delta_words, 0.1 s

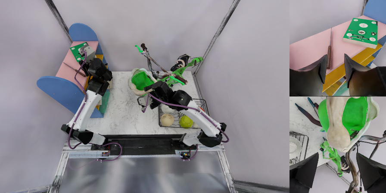R 60 598 403, -44 66 61, -30 -75 59, 82. L -349 464 493, -84 -4 55, 55 2 84, 36. Camera 960, 0 85 52, 100 0 0

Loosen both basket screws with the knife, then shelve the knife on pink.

R open 1 L down 2 tipnear 1 open 1
